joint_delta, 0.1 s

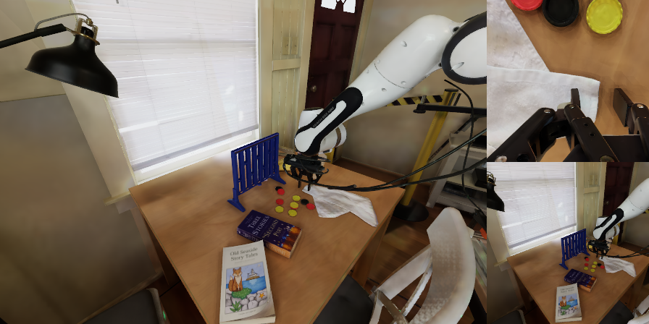R joints -18 44 -12 -100 12 142 63, 576 -327 18, -1 0 -100, 99 -16 0, 40. Camera 469 435 537, 42 -78 -46, -89 -45 -5

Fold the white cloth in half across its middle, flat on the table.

R501499500499500500501496
